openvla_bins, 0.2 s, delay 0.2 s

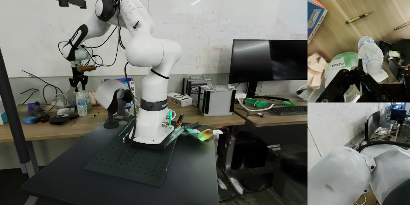R -533 -92 1253, -4 94 34, -49 28 -83, 57. Camera 525, 0 -94 -33

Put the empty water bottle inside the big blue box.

128 128 128 128 129 129 12
